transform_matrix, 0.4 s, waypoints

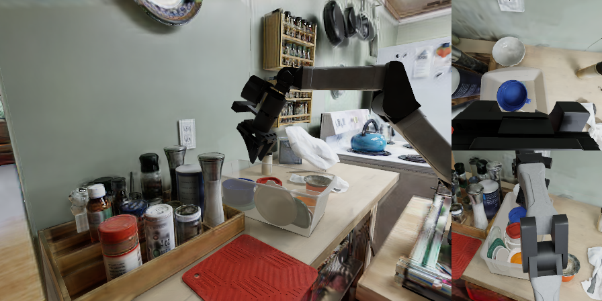R 463 252 144, 53 6 -84, 11 -99 0, 41. Camera 23 757 312, 74 -64 -21, -65 -76 -2
matrix: 0.840 0.114 0.531 0.463 0.095 -0.993 0.063 0.252 0.535 -0.003 -0.845 0.144; gripper: 0.041

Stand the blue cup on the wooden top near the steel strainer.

matrix: 0.840 0.114 0.530 0.476 0.095 -0.994 0.063 0.254 0.534 -0.003 -0.846 0.127; gripper: 0.032
